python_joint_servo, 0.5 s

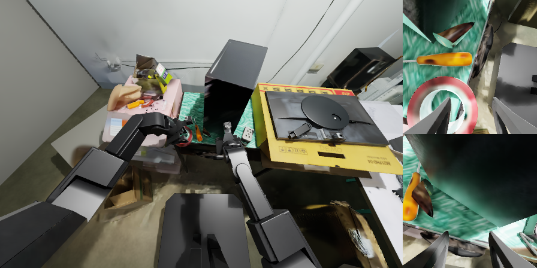R joints 7 -1 20 -97 7 -10 42, 497 -80 83, 75 9 -66, 17 -98 6, 46. L joints 20 -22 -27 80 28 -57 -57, 503 102 90, 11 -53 -84, -98 -21 1, 48. Torso joints 12. Base. Camera 218 27 626, 49 0 -87, 1 -100 1
right.servo_j([0.119, -0.020, 0.352, -1.687, 0.118, -0.179, 0.739])
right.gripper.move(0.046)
left.servo_j([0.353, -0.392, -0.473, 1.395, 0.493, -1.003, -0.988])
left.gripper.move(0.048)
torso.move(0.012)
base.move(0.000, 0.000, 0.000)

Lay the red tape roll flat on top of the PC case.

base.move(0.009, 0.003, 0.005)
